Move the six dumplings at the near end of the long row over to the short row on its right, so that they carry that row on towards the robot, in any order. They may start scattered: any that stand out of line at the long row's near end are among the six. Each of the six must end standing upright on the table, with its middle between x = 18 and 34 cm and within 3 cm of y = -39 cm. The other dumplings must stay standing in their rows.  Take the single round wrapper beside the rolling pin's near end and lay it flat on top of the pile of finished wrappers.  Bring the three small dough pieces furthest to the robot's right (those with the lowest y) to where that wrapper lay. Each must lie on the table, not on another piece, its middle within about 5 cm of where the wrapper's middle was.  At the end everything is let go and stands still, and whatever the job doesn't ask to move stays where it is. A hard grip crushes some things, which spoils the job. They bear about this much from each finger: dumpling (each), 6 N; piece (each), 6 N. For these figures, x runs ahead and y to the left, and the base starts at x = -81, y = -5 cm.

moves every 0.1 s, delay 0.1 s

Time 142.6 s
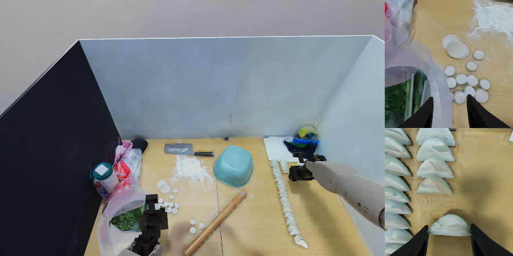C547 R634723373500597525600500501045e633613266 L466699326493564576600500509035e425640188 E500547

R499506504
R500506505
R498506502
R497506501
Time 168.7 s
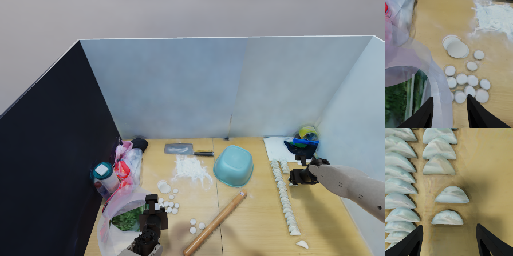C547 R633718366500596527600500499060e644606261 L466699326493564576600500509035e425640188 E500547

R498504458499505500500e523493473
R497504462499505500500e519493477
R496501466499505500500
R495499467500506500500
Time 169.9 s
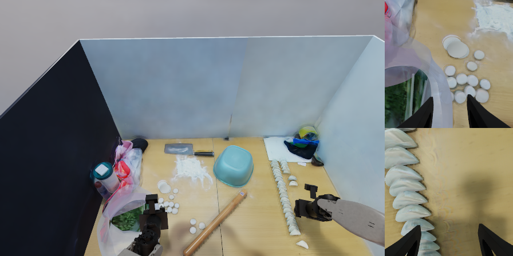C547 R625717327507596528597500475062e661600235 L466699326493564576600500509035e425640188 E500547

R492507466498503500500
R494504471499503500500
R493499473500505500500
R491498469500506500500
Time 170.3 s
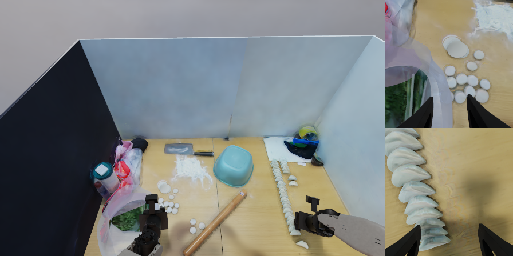C547 R621718313508596526595500470062e663598229 L466699326493564576600500509035e425640188 E500547

R495502476499503500500
R495503478499502500500
R494501480500503500500
R496501479500504500500
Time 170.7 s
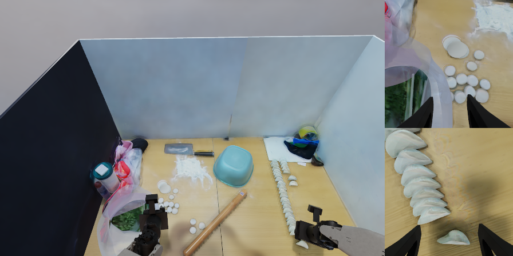C547 R619719305509597525594500466062e665597226 L466699326493564576600500509035e425640188 E500547

R495502481500503501500
R498502488
R499503491500501500500
R499504493
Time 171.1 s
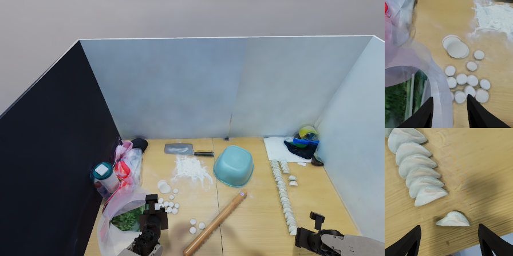C547 R618719299509596525593501462062e666596223 L466699326493564576600500509035e425640188 E500547

R498504492500502500500
R498505492
R498504493
R498505496
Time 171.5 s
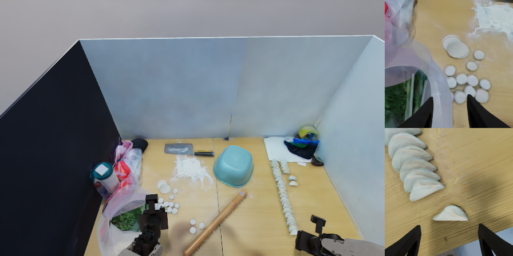C547 R617720296510596525592500461062e666596222 L466699326493564576600500509035e425640188 E500547

R499506498
R499506500
R499505500
R499503500
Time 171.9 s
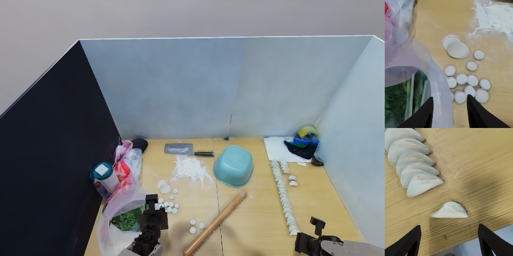C547 R617722295510597524592500460062e665596222 L466699326493564576600500509035e425640188 E500547

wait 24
R500503501
R500505501
R501508504499501500500
R500510505
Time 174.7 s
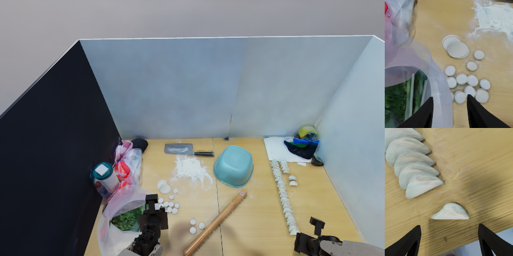C547 R617723295510597524592500460062e665597222 L466699326493564576600500509035e425640188 E500547

R499508504
R499505505
R501505506
R502505506
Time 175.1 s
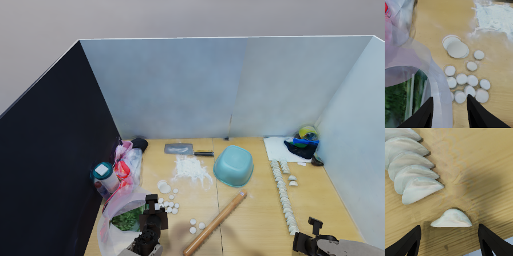C547 R617726296510597523591500459062e663599223 L466699326493564576600500509035e425640188 E500547

R500504505
R499504505
R500503504
R500503503
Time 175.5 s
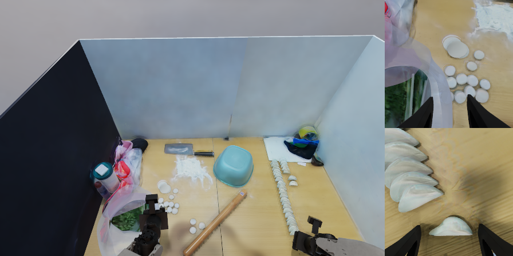C547 R618727298510597523591500459062e663601224 L466699326493564576600500509035e425640188 E500547

R500502502
R500502502
R499502501
R499503501
R500503502
R500502502
R500502501
R500503501
R500502501
R499502501
R500503501
R500503501
R499502501
R499502501
R500503501
R500502501
R500502501
R500502501500500500478
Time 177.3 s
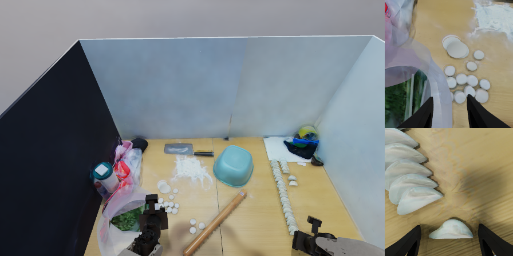C547 R618727298510597523591500459062e662601224 L466699326493564576600500509035e425640188 E500547

R499503501500500500478
R501502500500500499489
R503502500
R503502500
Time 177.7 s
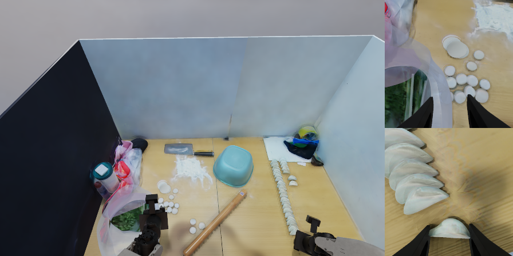C547 R616728299509597524591502459042e662601224 L466699326493564576600500509035e425640188 E500547

R503502500
R504501500
R503500500
R504497500
R503494500
R505490500
R504486500
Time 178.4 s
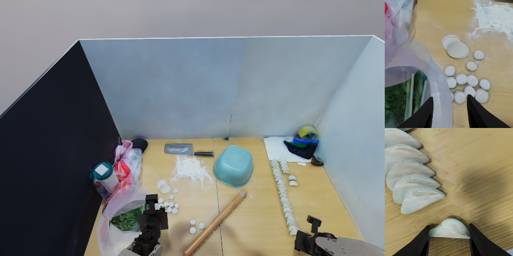C547 R617727298510597524591501459042e663600224 L466699326493564576600500509035e425640188 E500547

R506485499
R507484500
R507487501
R506490500
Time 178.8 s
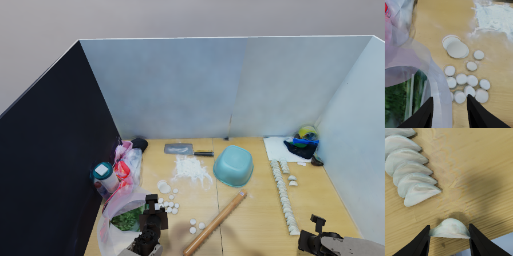C547 R619721298510597524592500460042e665596223 L466699326493564576600500509035e425640188 E500547

R503495500
R502498500
hold
hold
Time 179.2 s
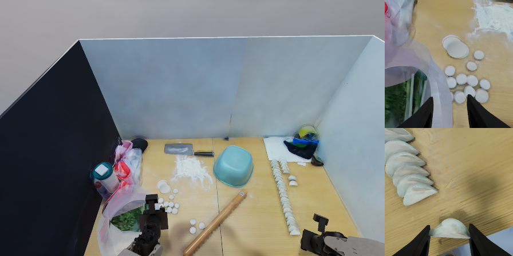C547 R620719297510597524591500460042e666594223 L466699326493564576600500509035e425640188 E500547

R502500503
R504500505499499500500
R511500516500497500500
R517500527500496500500
R520499536501495500500
R517498541501494500500
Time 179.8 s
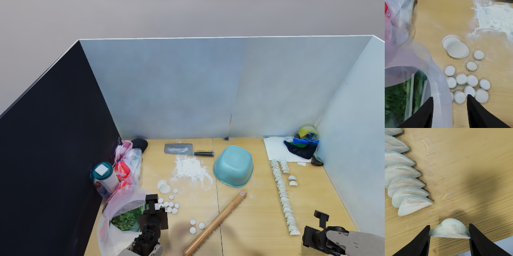C547 R624720302509597522593500464042e666595224 L466699326493564576600500509035e425640188 E500547

R513499540501493500500
R509499541501493500500
R508499541501494500500
R506499542501494500500
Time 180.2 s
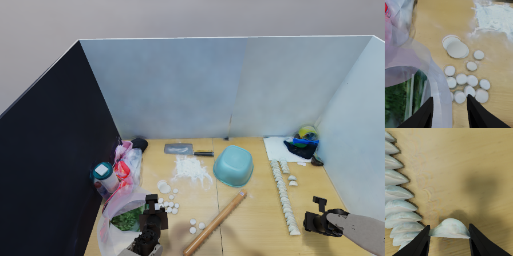C547 R630720317507597524596500473042e664597230 L466699326493564576600500509035e425640188 E500547

R503499529501496500500
R501499528501496500500
R501500532500493500500
R503501540500493499500e484517519
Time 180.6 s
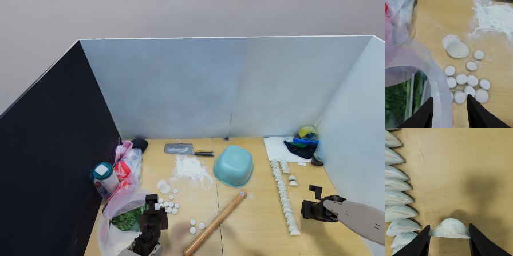C547 R632719328505597525598501480042e661600236 L466699326493564576600500509035e425640188 E500547

R499498530501496500500e488513512
R496500526500496501500
R499503527499494501500
R504502538500493499500
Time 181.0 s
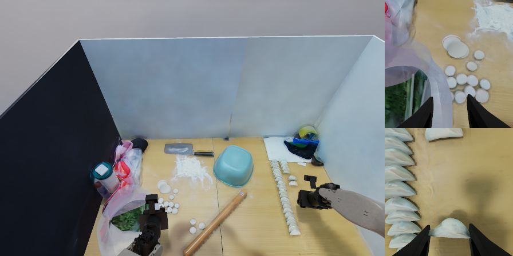C547 R632720340502597525599501487042e656604242 L466699326493564576600500509035e425640188 E500547

R500498545501493500500
R500497542501494500500
R500498535501495500500
R500500519
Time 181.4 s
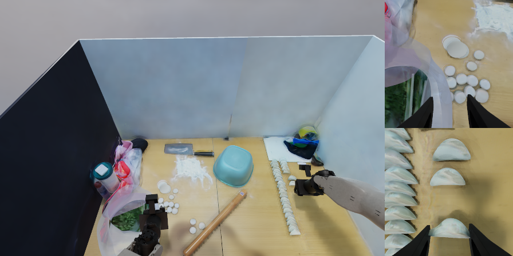C547 R633719356500597526600501497042e649607252 L466699326493564576600500509035e425640188 E500547

R502504514500498500500
R502508512
R503507513499498499500
R499506511
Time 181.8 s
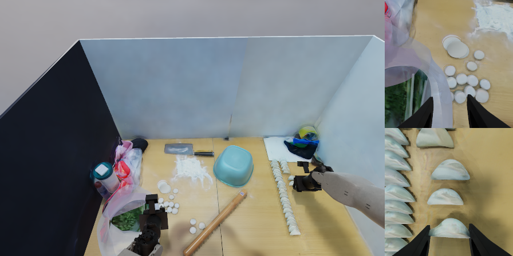C547 R635722360500597525600500499042e645608257 L466699326493564576600500509035e425640188 E500547

R497506507
R498507503
R500508500
R501508501e498499506
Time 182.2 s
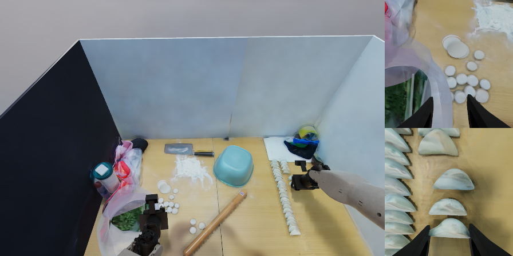C547 R634723362499597525600501501042e643609259 L466699326493564576600500509035e425640188 E500547

R500506502e499498506
R499501504
R499498507
R499500505
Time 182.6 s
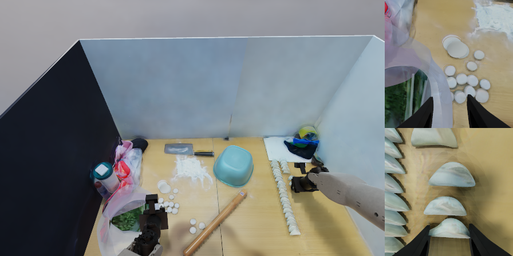C547 R634726361500597524600500501042e642609261 L466699326493564576600500509035e425640188 E500547

R499502503
R498502503
R498501502501500500514
R499500502501500500514
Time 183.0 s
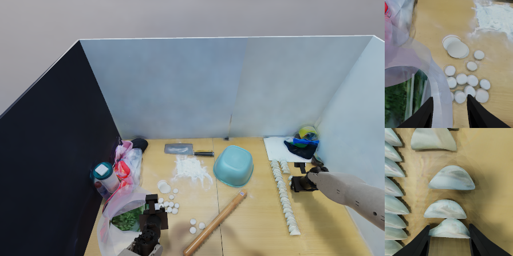C547 R634727361500597525600500501044e642609261 L466699326493564576600500509035e425640188 E500547

R500500501500500500508
hold
hold
hold
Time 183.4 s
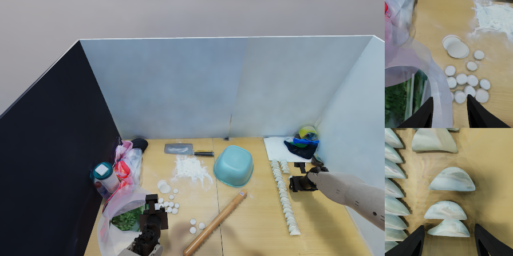C547 R634726361500597525600500501055e642609261 L466699326493564576600500509035e425640188 E500547

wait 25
R501501500
R502501500
R502498501
R502496501
R504492500
R504490500
R503488499
R501487498
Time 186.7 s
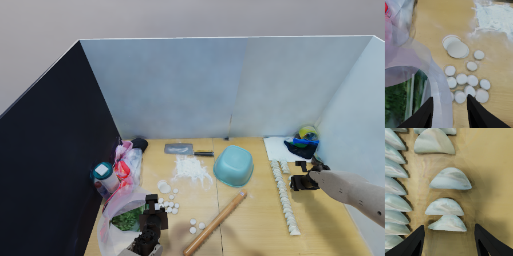C547 R635723361500597525600500501055e645607259 L466699326493564576600500509035e425640188 E500547

R498489489501500500511
R498493479501500500511
R497500466499500500507e522489478
R497505458e521490476
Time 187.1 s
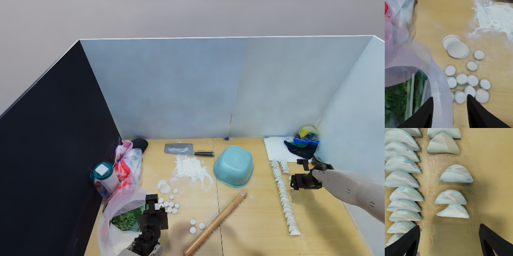C547 R633718356499597526600501501065e650603255 L466699326493564576600500509035e425640188 E500547

R497503466
R493503468
R490502467
R487502464
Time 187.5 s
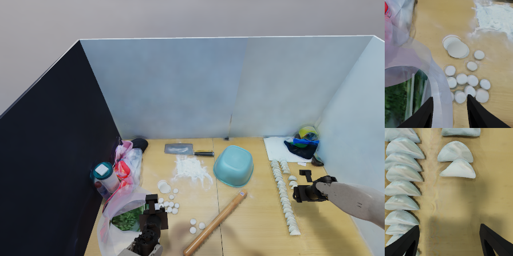C547 R631718344500597525600500501066e656600248 L466699326493564576600500509035e425640188 E500547

R488504461500499501500
R488504462
R487503462
R492503476
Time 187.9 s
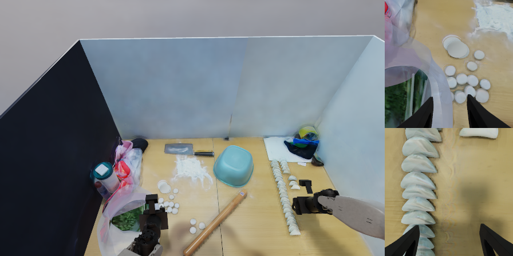C547 R625718331499597526600500501066e661598240 L466699326493564576600500509035e425640188 E500547

R491504474
R490503471
R484503464e506499479
R490504474e503502484
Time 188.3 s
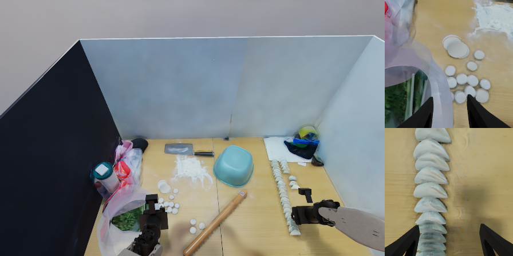C547 R619718320499597526600501501066e663596235 L466699326493564576600500509035e425640188 E500547

R493507474
R493504478
R495503480
R494503482
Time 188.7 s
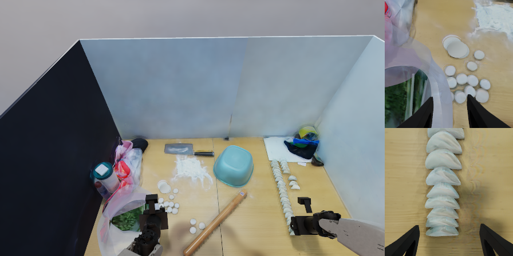C547 R616718312499597526600501501066e664596231 L466699326493564576600500509035e425640188 E500547

R496504487
R498505489
R499505491
R499506491
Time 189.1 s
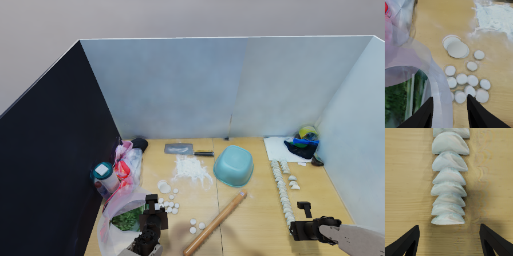C547 R615719309499597526600501501066e665595229 L466699326493564576600500509035e425640188 E500547

R498507490
R499506493
R498506495
R499507497
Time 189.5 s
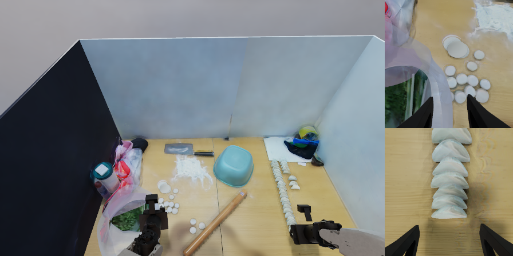C547 R614720306499597525600501501066e665595229 L466699326493564576600500509035e425640188 E500547

R500507498
R498506498
R500505498
R500504498
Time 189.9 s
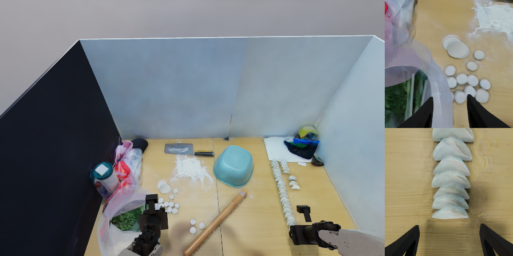C547 R614721306499597525600501501066e665596229 L466699326493564576600500509035e425640188 E500547

R500503498
R500503498
R499503498
R499503498
R499503499
hold
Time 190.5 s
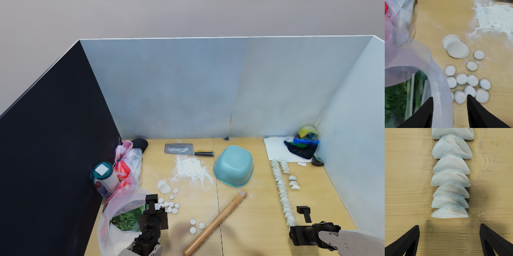C547 R614722306499597525600501501066e665596228 L466699326493564576600500509035e425640188 E500547

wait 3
R501503501501500499500
R501504501
R499508503500499500500
R499510504500498500500
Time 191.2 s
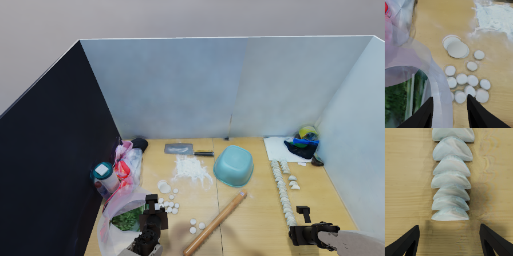C547 R614723306499596527600500501066e664597229 L466699326493564576600500509035e425640188 E500547

R499507504
R499505505
R500504507
R500504507
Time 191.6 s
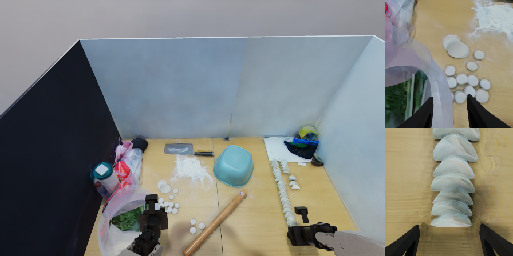C547 R614725307499596527600500502066e663599229 L466699326493564576600500509035e425640188 E500547

R499503506
R499503506
R500503504
R500503503
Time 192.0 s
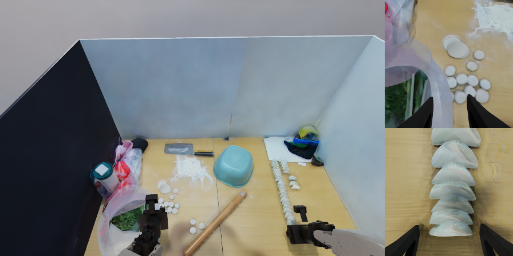C547 R614727309499596527600500502066e662600230 L466699326493564576600500509035e425640188 E500547

R499502502
R499502501
R500502501
R500502501
R500502501
